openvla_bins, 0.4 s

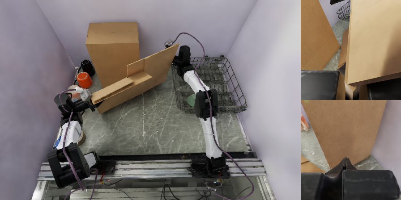R 30 -257 1034, -90 -35 24, 43 -75 51, 0. L -235 -16 862, 85 -45 28, 52 81 -27, 3. Camera 956, 0 -55 -83

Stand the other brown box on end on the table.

128 128 128 128 128 128 0 127 128 129 126 128 127 0
